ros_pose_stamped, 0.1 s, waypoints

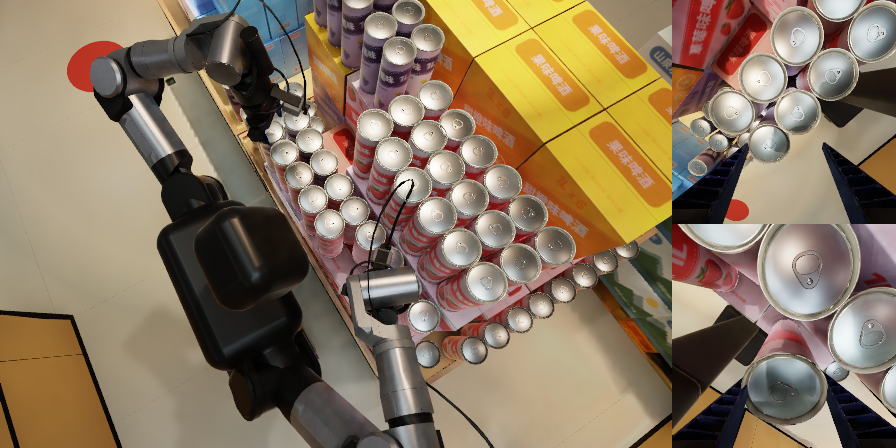R 246 -167 214, 8 7 -99, 68 -73 0, 78. L 245 329 297, 14 -14 -98, -71 -70 0, 90. Camera 132 -195 1145, 14 25 -96, 87 -50 0
right_pose: {position: {x: 0.2459, y: -0.1670, z: 0.2137}, orientation: {x: -0.928, y: -0.368, z: -0.052, w: 0.019}}
right_gripper: {position: 0.0776}
left_pose: {position: {x: 0.2453, y: 0.3286, z: 0.2973}, orientation: {x: 0.917, y: -0.386, z: 0.093, w: 0.038}}
left_gripper: {position: 0.0897}

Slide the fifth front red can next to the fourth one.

right_pose: {position: {x: 0.2429, y: -0.1421, z: 0.2137}, orientation: {x: -0.922, y: -0.384, z: -0.051, w: 0.020}}
right_gripper: {position: 0.0663}
left_pose: {position: {x: 0.2455, y: 0.3290, z: 0.2963}, orientation: {x: 0.917, y: -0.386, z: 0.093, w: 0.038}}
left_gripper: {position: 0.0912}
